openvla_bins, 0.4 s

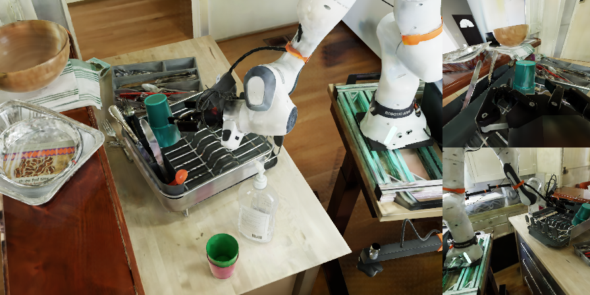R -126 -101 1263, -88 -10 46, 43 -56 71, 85. Camera 1035, 0 -67 -74

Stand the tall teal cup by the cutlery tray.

122 128 132 128 128 128 255
